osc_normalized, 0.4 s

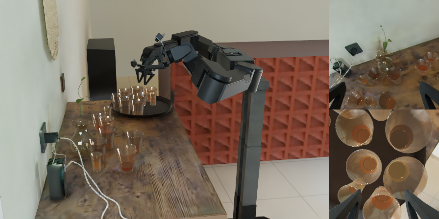R 426 -341 129, 28 18 -94, 54 -84 -1, 59. L 424 225 358, 93 1 -36, -11 -95 -30, 99. Camera 506 1788 737, -9 -94 -34, -100 10 0

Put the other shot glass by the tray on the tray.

[0.438, 0.537, 0.071, 0.001, -0.012, -0.371, -0.22, 0.000, 0.000, 0.000, 0.000, 0.000, 0.000, -0.99]
